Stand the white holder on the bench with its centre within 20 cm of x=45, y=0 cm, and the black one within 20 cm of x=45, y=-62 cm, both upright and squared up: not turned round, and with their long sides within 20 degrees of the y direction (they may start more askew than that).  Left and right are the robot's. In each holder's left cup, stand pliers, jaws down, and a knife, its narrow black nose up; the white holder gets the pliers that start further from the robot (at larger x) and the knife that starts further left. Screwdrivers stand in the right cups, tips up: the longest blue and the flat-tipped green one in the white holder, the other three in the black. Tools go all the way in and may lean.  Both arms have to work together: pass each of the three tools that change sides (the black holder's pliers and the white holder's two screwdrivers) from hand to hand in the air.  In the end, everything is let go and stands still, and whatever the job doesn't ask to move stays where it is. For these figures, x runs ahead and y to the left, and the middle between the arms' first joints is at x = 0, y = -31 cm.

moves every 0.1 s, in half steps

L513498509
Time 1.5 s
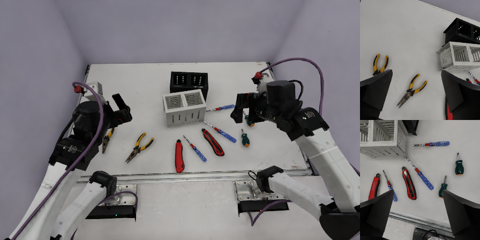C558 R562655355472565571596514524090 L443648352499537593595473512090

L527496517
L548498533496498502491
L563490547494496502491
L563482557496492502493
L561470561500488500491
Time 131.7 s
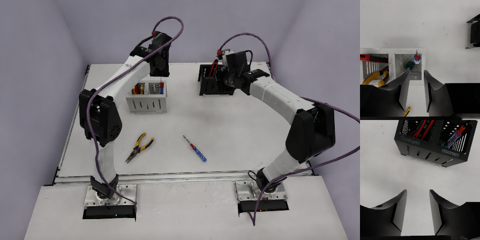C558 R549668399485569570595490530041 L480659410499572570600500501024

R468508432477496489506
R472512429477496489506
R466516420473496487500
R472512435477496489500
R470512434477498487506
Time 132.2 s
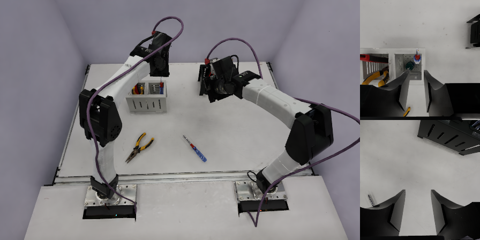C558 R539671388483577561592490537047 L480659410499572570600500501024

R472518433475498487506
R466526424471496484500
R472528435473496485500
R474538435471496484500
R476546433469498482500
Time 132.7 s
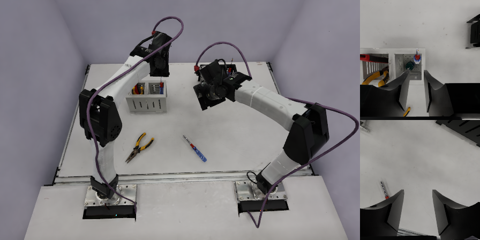C558 R531673377483583552590492543052 L480659410499572570600500501024

R468548424465496480500
R474540437471496482500
R474540435469494480505
R476542433467494480505
R468546426463492478500
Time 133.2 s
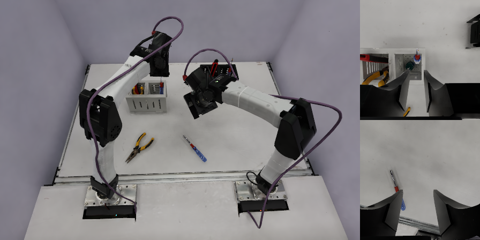C558 R523678368486590541587492548056 L480659410499572570600500501024

R461556416457488478500
R461560410451486477500
R476552425455490478500
R486550433455488476500
R494548436455488476500
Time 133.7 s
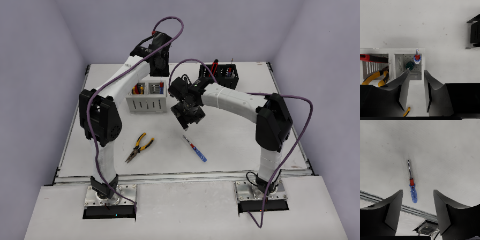C558 R513687358491597521583496556056 L480659410499572570600500501024

R501542444459488478500
R507542450463490480500
R516540455467490480500
R516534463473490483500
R516530469477490483500
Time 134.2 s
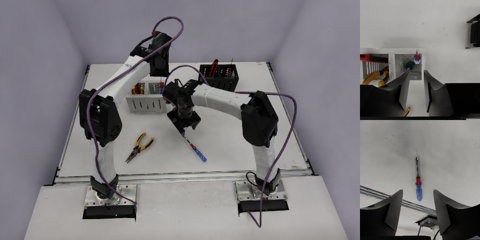C558 R511693354495599509581499559056 L480659410499572570600500501024

R516526471479490485500
R519524473481492485500
R519526475483492487500
R519526475483494487500
R519524477485494487500
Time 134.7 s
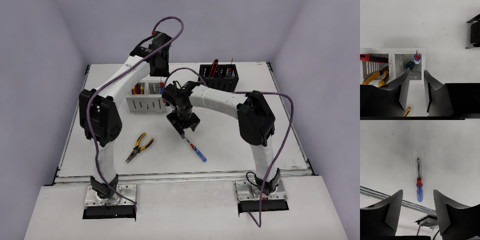C558 R511696354496600505580500560056 L480659410499572570600500501024

R519522477485494487500
R519520479485494489500
R519518479487494489500
R519516479487494489500
R519516479487494489500
R519516479487494489500
R519516479487494489500
R519516479487494489500
R519516479487494489500
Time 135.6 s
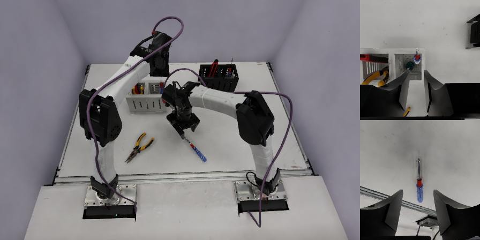C558 R511697353496600504580501560056 L480659410499572570600500501024

R519516479487494489500
R519516479487496489500
R517510481489498491500
R513502485494498492500
R511498489496498494500
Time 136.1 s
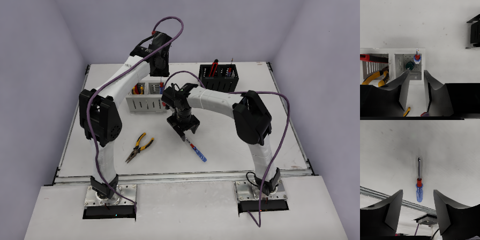C558 R512699352499600501579501562056 L480659410499572570600500501024

R510498491
R510498491
R508498492
R508498492
R508498492
R508498492
R508496494
R508498494
R506498494
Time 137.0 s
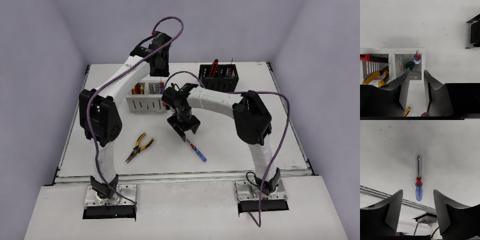C558 R512699352500600500578500562056 L480659410499572570600500501024

R504498496
R504498496
R500520502498500498488
R496542506498500498488
R492564508498500498477
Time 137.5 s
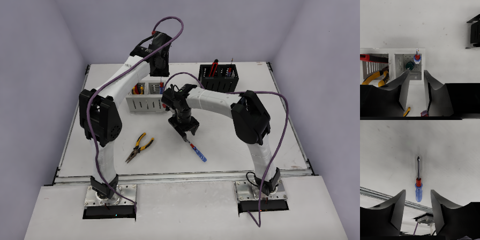C558 R512702351501600499578500562043 L480659410499572570600500501024

R491580513500500500486
R493570510502500502490
R495556510
R493540510
R493536510
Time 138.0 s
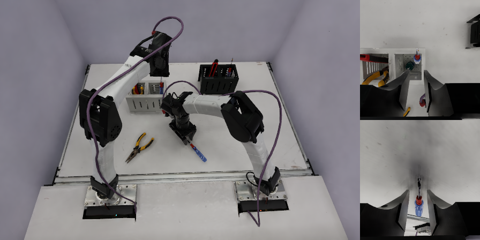C558 R512713352502600498578500563032 L480659410499572570600500501024

R494538508
R498542504
R500544504
R500554504
R500538504
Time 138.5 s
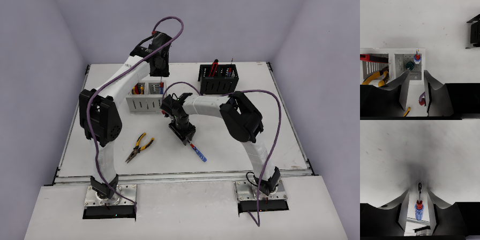C558 R511714352501600498577500563032 L480659410499572570600500501024

R500522504
R502514504500502500469
R502506504500502500469
R502506504502502500479
R502508504
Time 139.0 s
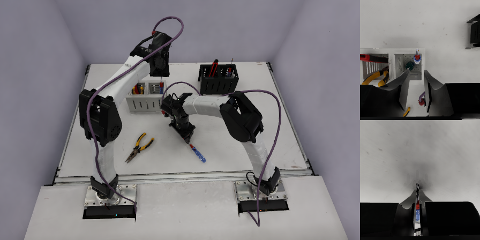C558 R511714352501600499577500564004 L480659410499572570600500501024

R502476502
R502446504
R504422508512508503497
R505400516525512511497
R514386529539518516497
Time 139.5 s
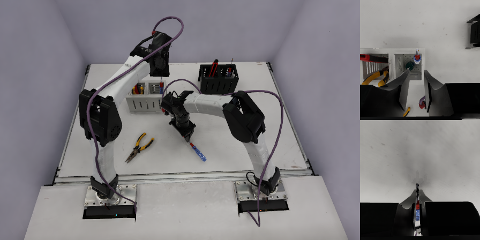C558 R512708353500600501578499563004 L480659410499572570600500501024

R520380539549522519497
R529382558555524519497
R532392574557526521497
R541394592559526521497
R552390605559528521497
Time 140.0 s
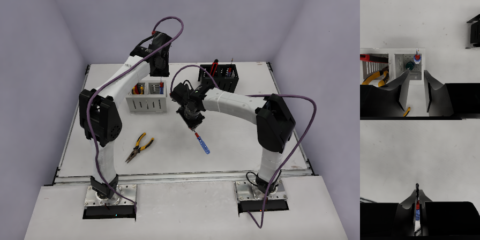C558 R517690359491596528583492555004 L480659410499572570600500501024

R559384619561528523497
R561378625561526523497
R563380627561522521497
R565380629561520519497
R567382628561520519497
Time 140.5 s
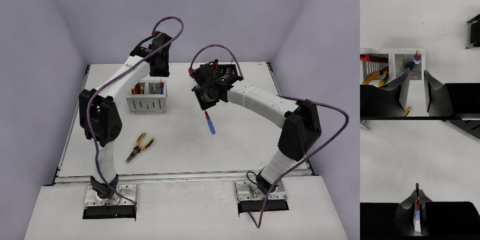C558 R529673379486583555591489540004 L480659410499572570600500501024

R569380628559520519497
R569378628561518519497
R547400598549514515497
R545394598551512515497
R548390602553514517497
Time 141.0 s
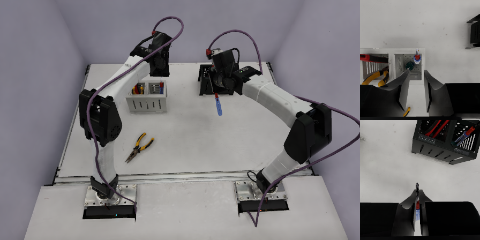C558 R540662396487568572595487529004 L480659410499572570600500501024

R561374617559516521497
R547386598551514519497
R539386588551510519497
R527386581551508519497
R529382589553508521497
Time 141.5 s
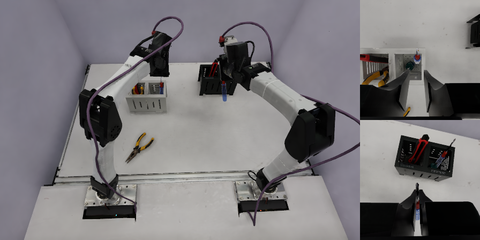C558 R549654410490554584597489519004 L480659410499572570600500501024

R528394575547508517497
R532394578549510517497
R531396582551510517497
R533396588553510519497
R545394596553512519497
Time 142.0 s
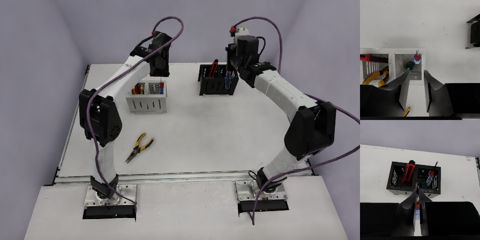C558 R555647420492540591599492512004 L480659410499572570600500501024

R547392596555512519497
R541386592555512519497
R539394588549508515497
R536402580541504512497
R536412572535502510497
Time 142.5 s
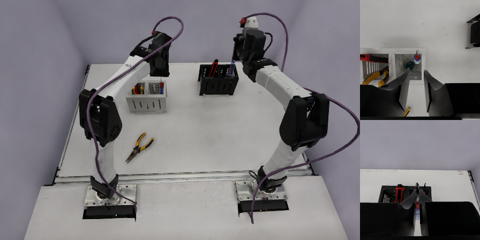C558 R564642435497525597600496504004 L480659410499572570600500501024

R531422560531500508497
R520428543526500507497
R510440528524500507497
R503446518524500505497
R505452516524500505497
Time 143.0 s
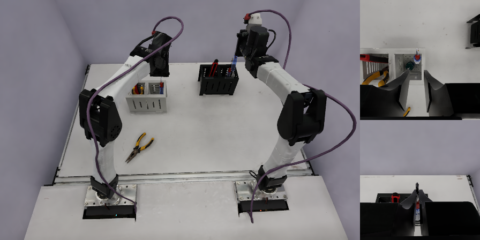C558 R567641440497522597600498504004 L480659410499572570600500501024

R505460516524500505497
R505470514520500505497
R507480512518500503497
R507482512518502503497
R509478512518502503497
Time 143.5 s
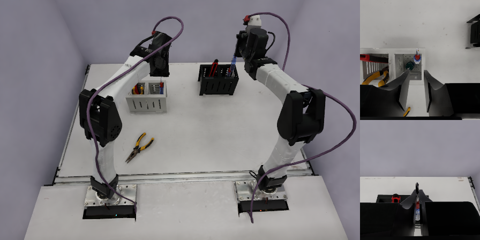C558 R567642440496520598600498505004 L480659410499572570600500501024

R509472512518502503497
R509464512518502503497
R509460510518502503497
R509462510516502503497
R509462510516502503497
R509462510516502503497
R509462510516502503497
R509462510516502503497
R509462510516502503497
